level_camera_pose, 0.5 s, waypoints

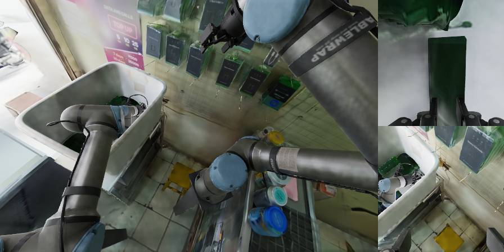R 129 227 515, -20 88 43, 92 2 40, 88. L -207 951 820, 32 65 69, 26 -76 60, 25. Camera 663, 15 80 59, 98 -19 0
R532557379480588543592502540088 L448738455532565569526424560025

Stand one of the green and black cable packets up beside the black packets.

L448737455532565569526424559025
